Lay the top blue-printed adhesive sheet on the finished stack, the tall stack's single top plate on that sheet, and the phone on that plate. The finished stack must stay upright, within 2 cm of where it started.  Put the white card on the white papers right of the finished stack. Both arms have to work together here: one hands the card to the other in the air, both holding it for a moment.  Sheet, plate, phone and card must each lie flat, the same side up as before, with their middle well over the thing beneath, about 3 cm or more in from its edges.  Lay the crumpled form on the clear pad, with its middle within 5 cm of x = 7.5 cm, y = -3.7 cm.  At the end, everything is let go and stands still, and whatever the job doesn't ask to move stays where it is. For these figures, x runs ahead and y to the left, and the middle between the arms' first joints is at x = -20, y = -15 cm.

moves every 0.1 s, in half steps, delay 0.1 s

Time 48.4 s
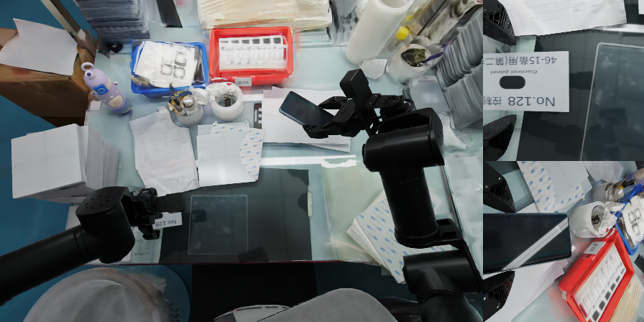C572 R543680338447575539559500581079e592644235 L430718269500600500514500401093e386609219

R304554461498464498490e460484547
R328560448496468494490e462480545
R352560442497470492490e463480543
R380558440499474490490e467480538
R408556445499480490490e472482530
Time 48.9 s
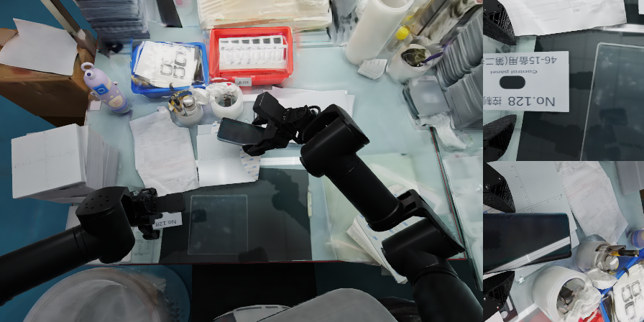C572 R498694327441578522534499594079e583639246 L430718269500600500514500401093e386609219

R433550453499484490490e476484524
R458540467501490492490e482488519
R477524480500494494490e491492511
R493510491e496496506
R496500500
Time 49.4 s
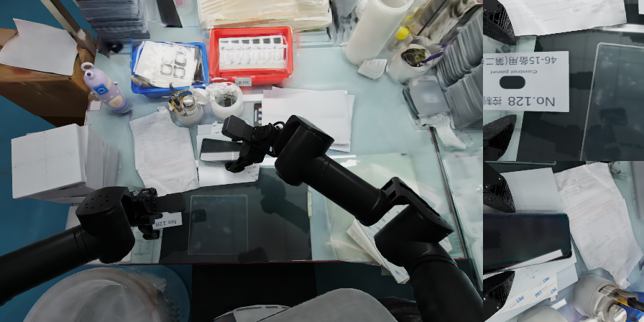C572 R486704318445582516524498597079e579636251 L430718269500600500514500401093e386609219

hold
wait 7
R498510498 L500498500500500500493
R500520498 L500496500500500500493
R502526498 L500494500500500500486
R502526498 L500494502502500500488
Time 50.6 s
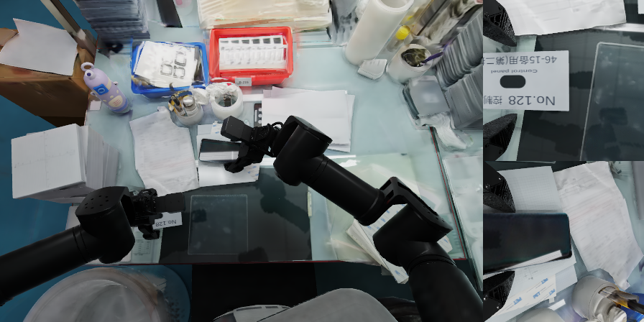C572 R485706318445582516524498597079e578636251 L430718268500600500514500401089e386609219

R500516498500500500515 L500496502502500500478
R502508496500500500515 L498498502502500500481
R502504496500500500512 L498496502502500500485
R504506496498502500506 L496498502500500500489
R506486496 L502486506500502500489
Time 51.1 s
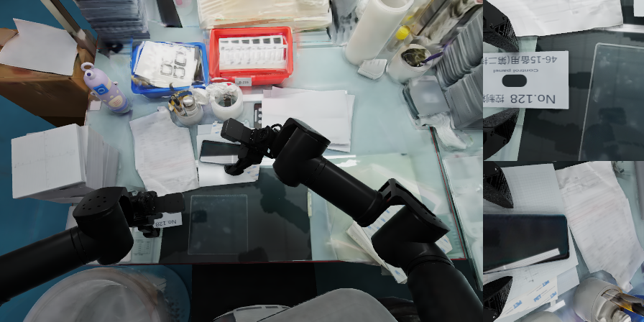C572 R485708318444581516524498597092e578637250 L430716268501600500514500401077e385608219

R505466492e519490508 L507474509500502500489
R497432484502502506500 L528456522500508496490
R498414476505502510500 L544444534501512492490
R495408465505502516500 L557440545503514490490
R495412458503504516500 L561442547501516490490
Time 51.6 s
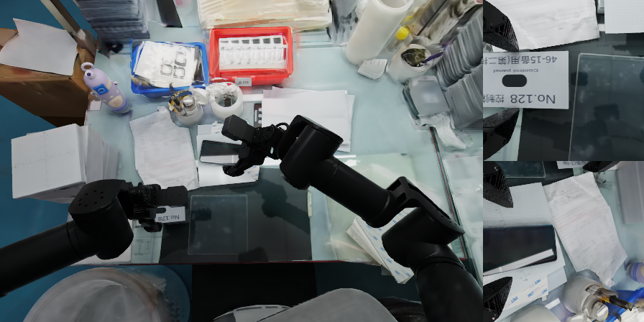C572 R484693314441578517526498597092e583636249 L436707273504600499508499400077e386606222

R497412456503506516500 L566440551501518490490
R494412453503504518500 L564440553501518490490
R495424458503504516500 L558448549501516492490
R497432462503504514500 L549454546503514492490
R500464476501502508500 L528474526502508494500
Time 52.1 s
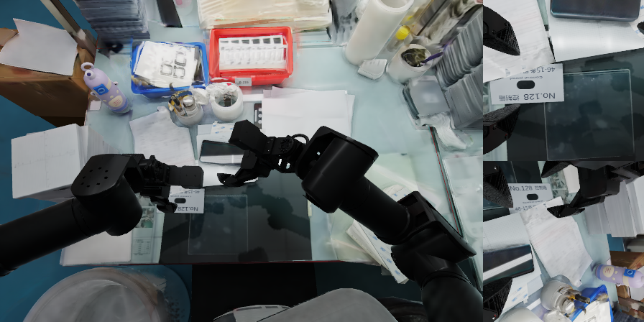C572 R483672303431569522530500596092e588640243 L452694284512599497493498400068e390605230

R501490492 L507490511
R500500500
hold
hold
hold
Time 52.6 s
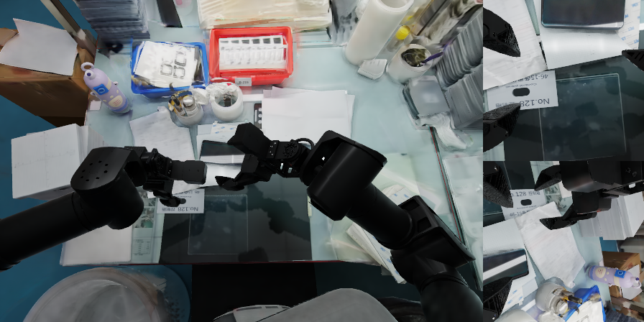C572 R482668301429567522530500595092e588641241 L454691286514599498490499400066e390605232

hold
L493516485500496502527
L486532471502494504527
L483542457500494504521
L483544457498494504508
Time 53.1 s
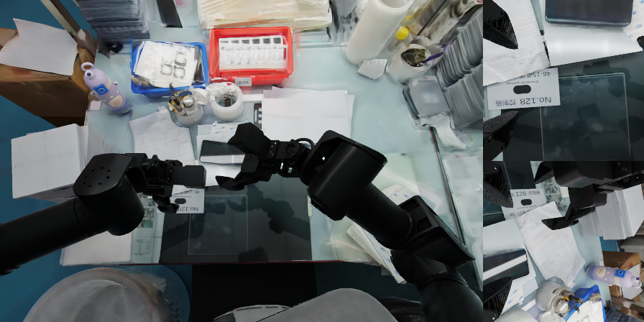C572 R482668301429567523530500595092e588641241 L452696282512599500494500400091e390606230

L485548461498494504500
L489548465500494504500
L494530475
L498526480
L495530484
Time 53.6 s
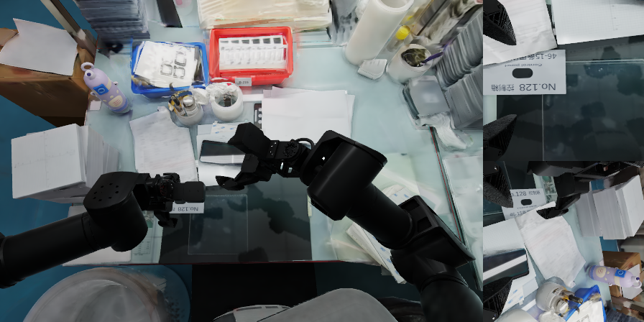C572 R482668301429567523530500595092e588641241 L450705277510600501498501400093e389609227

L493532481498498502500
L493524485
L499518492
L500518494
L500516494
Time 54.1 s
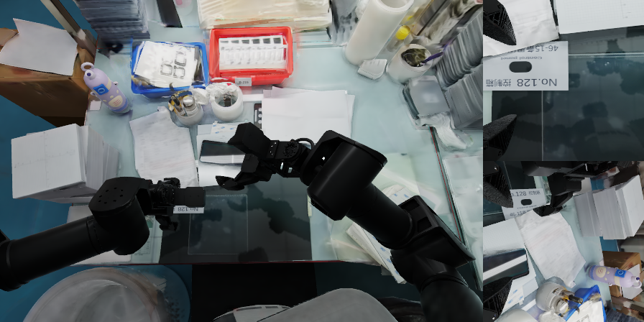C572 R482668301429567523530500595092e588641241 L448711274509600500499500400093e390611226

L501514492
L500514494
L500514494
L498514494
L500510494
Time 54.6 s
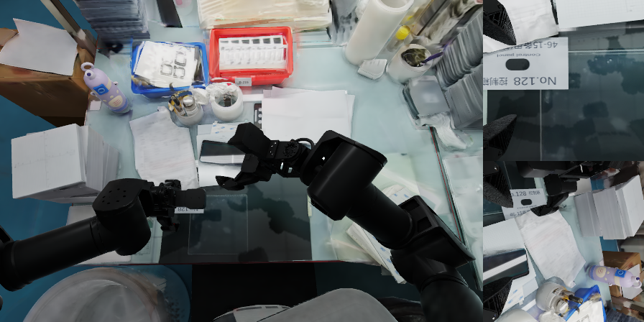C572 R482668301429567523530500595092e588641241 L448713274509600500499500400093e390612226

L500504496
hold
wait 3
L500506500
L500510502
L500512502
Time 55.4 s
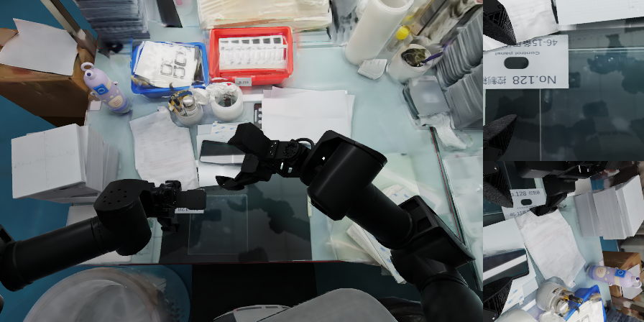C572 R482668301429567523530500595092e588641241 L448715273509600500499500400093e390612226

L500510502
L502508504
L501506508
L501504510
L499504510
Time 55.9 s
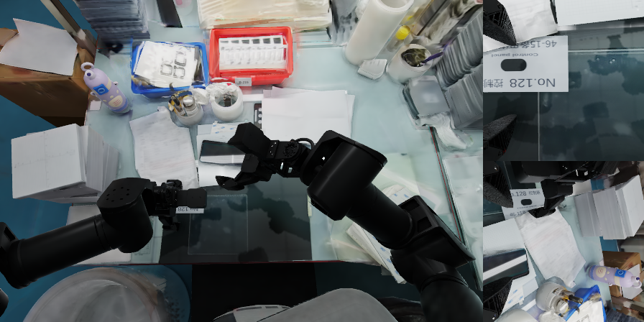C572 R482668301429567523530500595092e588641241 L448717275509600499499500400093e391613226

L499502512
L499500512
L501500512
L501500512
L501502510
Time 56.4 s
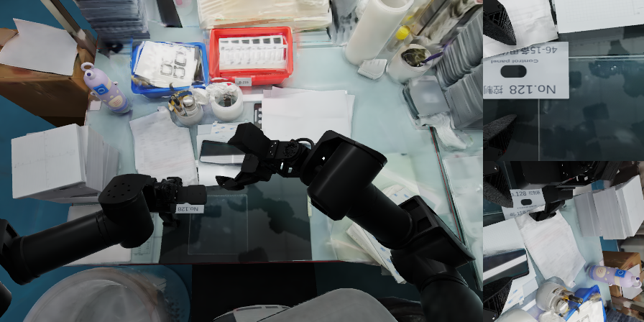C572 R482668301429567523530500595092e588641241 L448717277509600499499499400093e392614228

L499504512
L499504512
L499502508
L502502502
L502504502
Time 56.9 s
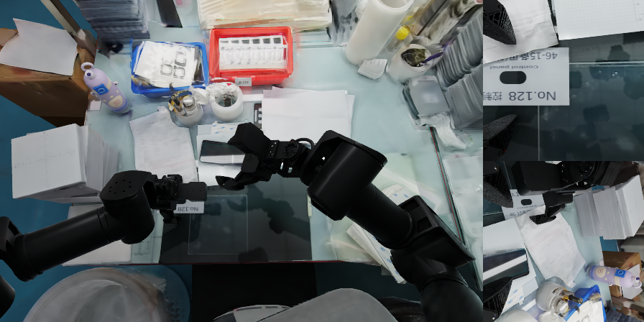C572 R482668301429567523530500595092e588641241 L448718279509600499499500400093e393614229

L500504502
hold
hold
hold
L500500502500498500493
L500496504500498500493
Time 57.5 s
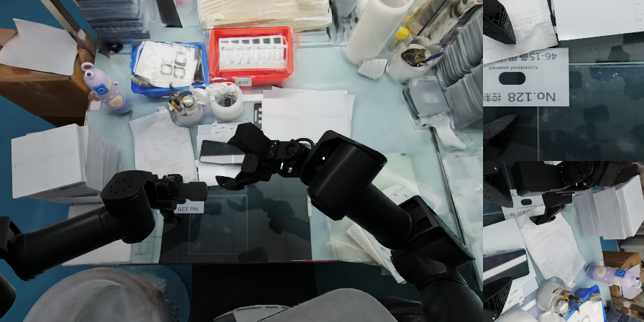C572 R482668301429567523530500595092e588641241 L448718279509600500499500400092e393614229

L500496502500500500490
L500498500500500500492
L500500498500500500494
L498500498500500500495
L498500498500500500495
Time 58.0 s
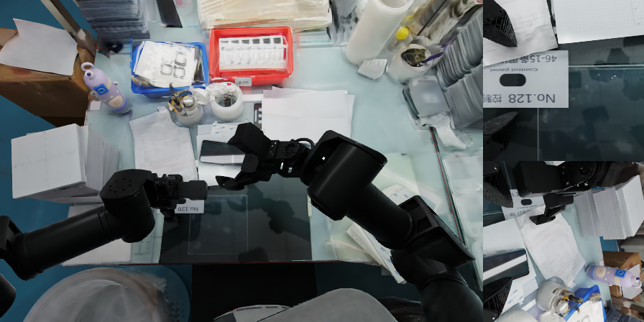C572 R482668301429567523530500595092e588641241 L448717280509600500500500400086e393614229

hold
L500502500500500500506
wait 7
L498500500498500502500
hold
hold
hold
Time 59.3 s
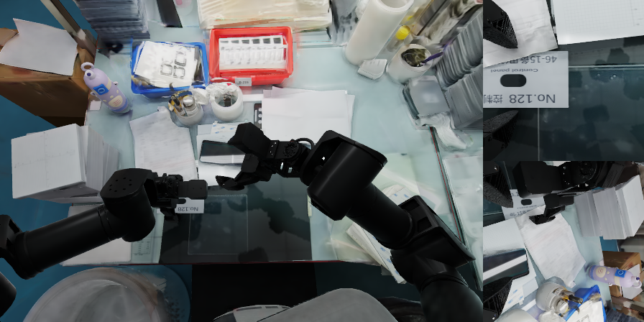C572 R482668301429567523530500595092e588641241 L448717280509600499499499400084e393614229

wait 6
L498500498500498500490
hold
L498500496500500500484
L498500494500500500487
L498502494500500500489
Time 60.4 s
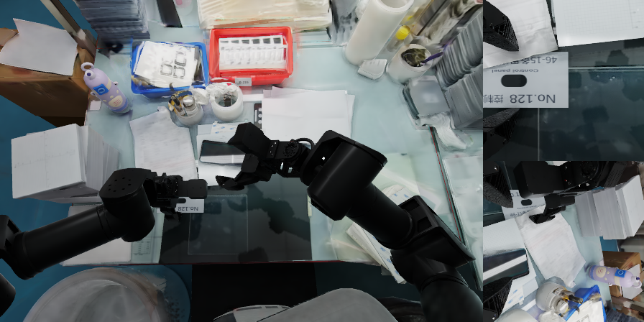C572 R482668301429567523530500595092e588641241 L448716280509600500500500400077e393614229

L498502494498500500489
L499500488498500500489
L501496484
L502494472
L505494466
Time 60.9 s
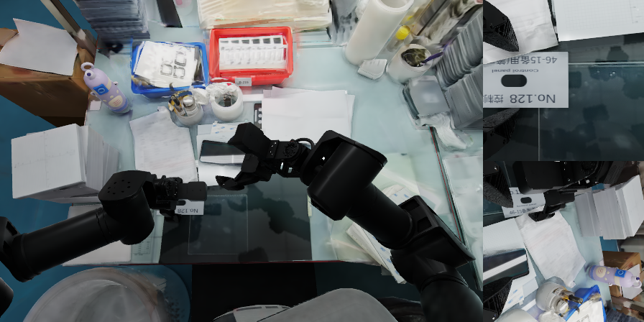C572 R482668301429567523530500595092e588641241 L448716278509600500500500400077e392613228

L505476462
L505456462
L504430496500504496490
L506414531500508494490
L503412560503514488490
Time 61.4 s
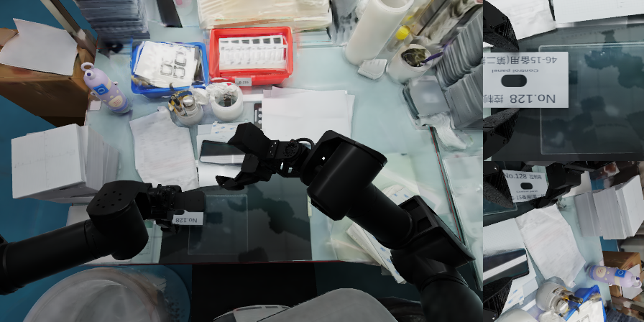C572 R482668301429567523530500595092e588641241 L450706272510599497498498400077e388609225

L507418567501518482490
L499428568499516484490
L499436564501516486490
L497464540503508492490
L495488518
